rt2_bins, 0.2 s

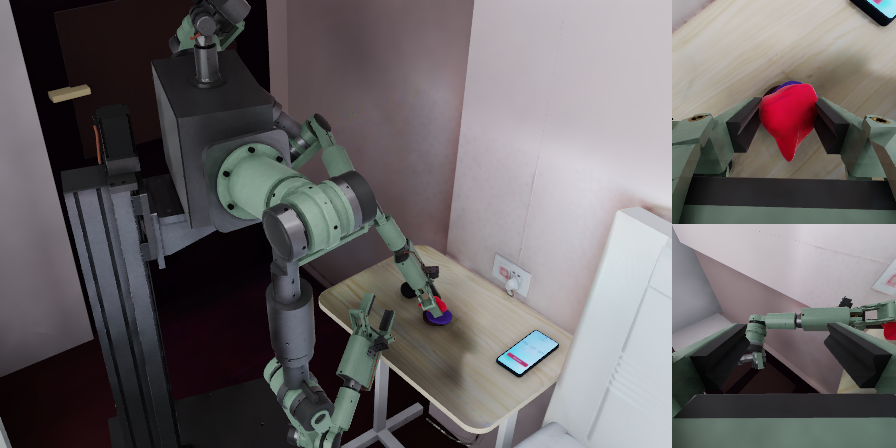R 371 -85 184, 59 64 49, 61 3 -79, 74. L 570 5 46, 46 -20 -87, -40 -91 0, 48. Base. Camera -177 -1265 1290, 29 77 -56, 94 -35 0

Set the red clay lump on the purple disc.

0 128 128 128 128 128 128 0 135 123 123 128 128 127 105 128 128 128
